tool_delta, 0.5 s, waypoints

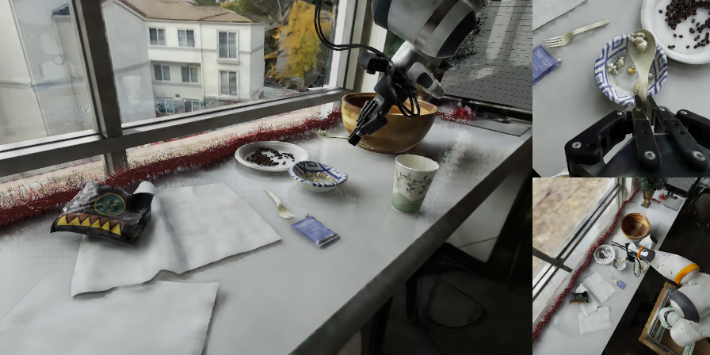R 221 253 727, -48 88 6, 9 -2 100, 10. Camera 384, 2 45 89, 100 -3 0

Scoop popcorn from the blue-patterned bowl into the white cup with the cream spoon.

R383430390501489501490
